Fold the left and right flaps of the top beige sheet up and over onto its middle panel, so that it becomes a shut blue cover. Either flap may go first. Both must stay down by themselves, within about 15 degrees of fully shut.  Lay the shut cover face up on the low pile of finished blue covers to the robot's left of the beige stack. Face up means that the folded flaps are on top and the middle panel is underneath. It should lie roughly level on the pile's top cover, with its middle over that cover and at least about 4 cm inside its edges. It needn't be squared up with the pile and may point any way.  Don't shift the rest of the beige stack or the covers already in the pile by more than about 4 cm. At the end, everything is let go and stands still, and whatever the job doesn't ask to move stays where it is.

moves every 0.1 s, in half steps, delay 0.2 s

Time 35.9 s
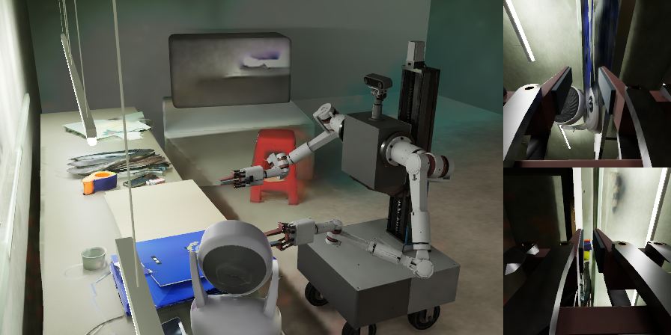C520 R464722804409501458499400501011e539754919 L510717656416492446494600494033e656755674 E500512

hold
hold
hold
hold
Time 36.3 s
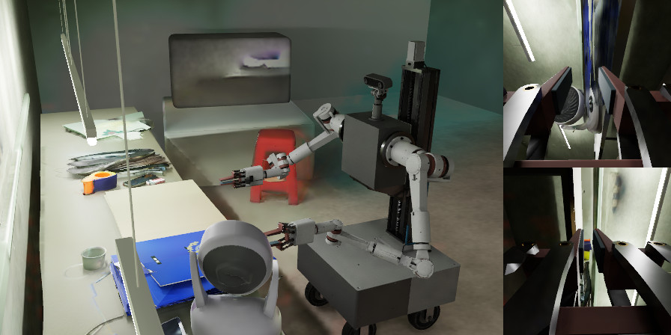C520 R464722804409501458499400501011e539754919 L510717656416492446494600494033e656755674 E500512

done
